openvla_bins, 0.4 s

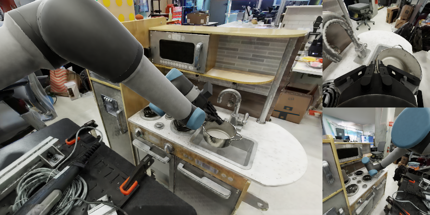R 254 56 698, 74 64 18, -27 54 -80, 9. Camera 581, -3 -84 -55

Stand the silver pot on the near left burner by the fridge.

127 127 127 128 127 128 1
